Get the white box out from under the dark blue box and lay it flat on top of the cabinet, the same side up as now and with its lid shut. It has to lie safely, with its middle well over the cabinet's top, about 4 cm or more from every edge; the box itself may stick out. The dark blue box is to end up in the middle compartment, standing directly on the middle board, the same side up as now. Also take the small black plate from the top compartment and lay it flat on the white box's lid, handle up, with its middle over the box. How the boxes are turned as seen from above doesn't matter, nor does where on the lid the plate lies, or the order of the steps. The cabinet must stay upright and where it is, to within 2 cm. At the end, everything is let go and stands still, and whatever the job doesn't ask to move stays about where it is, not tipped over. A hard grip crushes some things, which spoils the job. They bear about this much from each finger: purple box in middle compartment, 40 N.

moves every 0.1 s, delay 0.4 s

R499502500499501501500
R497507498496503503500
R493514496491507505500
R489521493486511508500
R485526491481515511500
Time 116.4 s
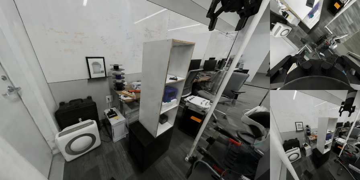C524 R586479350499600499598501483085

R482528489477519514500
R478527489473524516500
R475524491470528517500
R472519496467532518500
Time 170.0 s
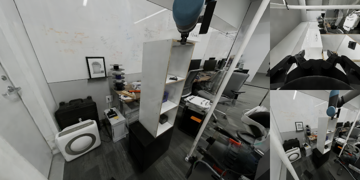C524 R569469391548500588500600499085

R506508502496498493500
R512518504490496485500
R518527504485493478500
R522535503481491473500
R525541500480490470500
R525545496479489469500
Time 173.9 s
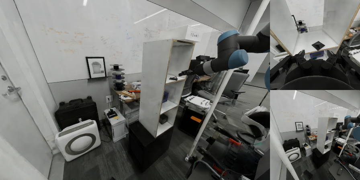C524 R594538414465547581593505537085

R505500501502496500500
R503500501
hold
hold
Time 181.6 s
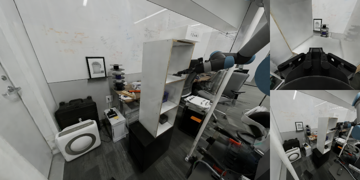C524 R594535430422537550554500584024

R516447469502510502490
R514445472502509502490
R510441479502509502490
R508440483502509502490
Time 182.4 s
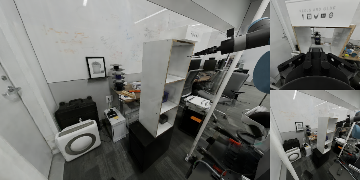C524 R604497408433531568572500570024

R502435494503508502490
R501435494503508502490
R495449505500507500490
R489462516498506498490
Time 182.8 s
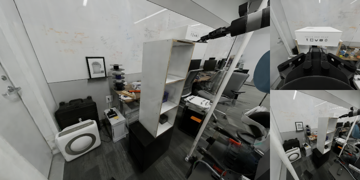C524 R605474404441528576579500562024

R487483521497503498490
R489493516498501498490
R491501513
R491500513498500499490
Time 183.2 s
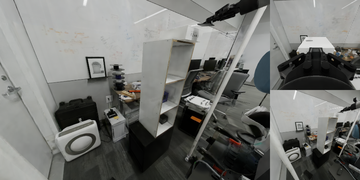C524 R604454404448526581584500554024

R492501514498500499490
R492501514497500498490
R492501514
R492500512498500499490
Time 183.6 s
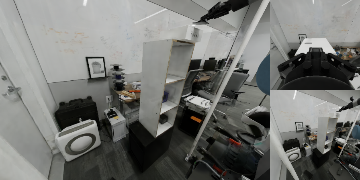C524 R600451411450530581585500552024

R493501511
R494502510
R495503509499500499490
R495502508
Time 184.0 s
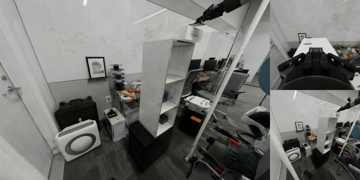C524 R597452416451533580585500552024

R496501507
R496501506
R497501506
R497501505499500499490
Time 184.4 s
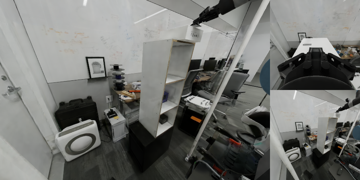C524 R595453419451535580585500552024

R497500505
R497500504
R497500504
R498500504
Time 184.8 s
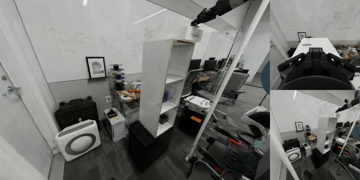C524 R593454421451535580585500552024

R498500504
R498500503
R498500503
R499499503
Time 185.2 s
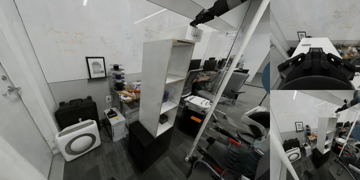C524 R592455423451537579585500552024

R499499503
R499499502
R499500502
R499500502
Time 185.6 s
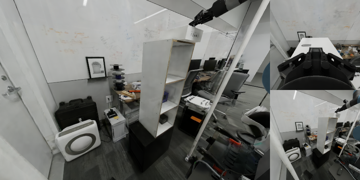C524 R592455424451537579585500552024

R498500503499500500490
R498499503
R498500503
R499500502
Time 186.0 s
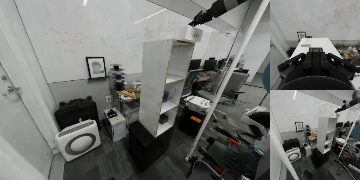C524 R591455425451537579585500552024

hold
hold
hold
hold
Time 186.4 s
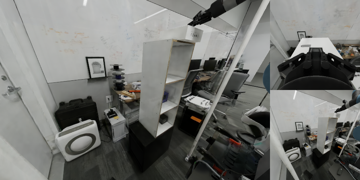C524 R591455426451537579585500552024

hold
R500500500500500500518
R500500500500500499518
R500500500500500499518
R500500500500500500510
hold
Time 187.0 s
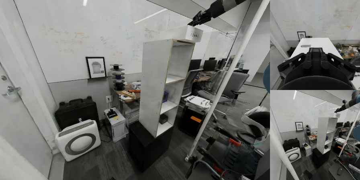C524 R591455426451537579585500552024

hold
hold
hold
hold
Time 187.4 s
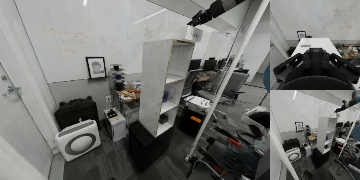C524 R590456426451538579585500552041

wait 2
R500499500500500500512
R500499500500500500512
R503492495502500501521
R506485490505500502510
R512473480509500505531
